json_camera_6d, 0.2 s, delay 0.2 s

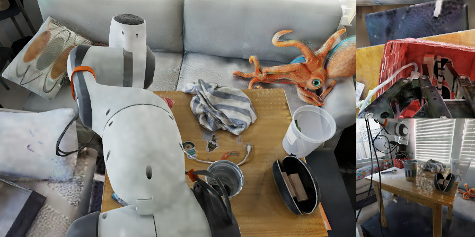R -171 3 889, -18 65 73, 13 -73 68, 29. Camera 800, 1 -54 -84
{"arm": {"position": [-0.171, 0.003, 0.889], "rotation": [-0.975, -0.215, -0.050, 0.125, -0.725, 0.677], "gripper": 0.029}}

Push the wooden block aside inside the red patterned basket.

{"arm": {"position": [-0.176, 0.021, 0.899], "rotation": [-0.975, -0.222, -0.032, 0.143, -0.724, 0.675], "gripper": 0.029}}
